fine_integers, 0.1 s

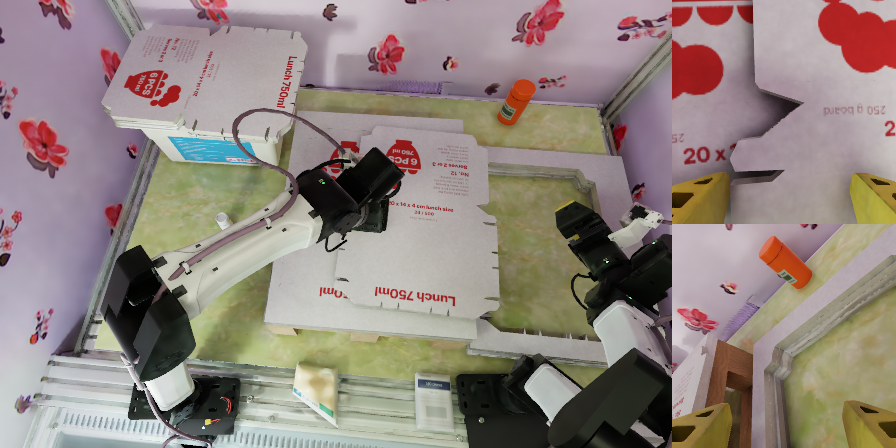R 308 -427 143, 94 8 -32, -18 -69 -70, 54. L 323 -29 145, 45 -19 -87, -19 -98 11, 59. Camera -6 10 803, 41 1 -91, -1 -100 -2
30825,-42654,14343,-20546,7980,-14151,5397,32320,-2870,14476,28903,-2356,7169,5875

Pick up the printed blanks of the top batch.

30332,-39141,15403,-18227,8008,-12930,5000,32062,-2018,14954,28596,-2315,6950,5862
